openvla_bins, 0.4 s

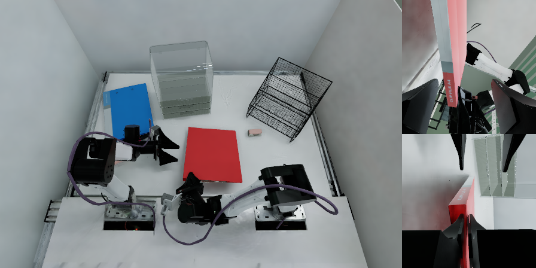R -45 166 871, -49 -56 67, 9 -80 -60, 4. L -108 76 928, 97 -3 26, 15 -76 -63, 71. Camera 965, 0 -48 -88

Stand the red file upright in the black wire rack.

128 128 128 128 127 127 0 129 128 129 128 128 127 198
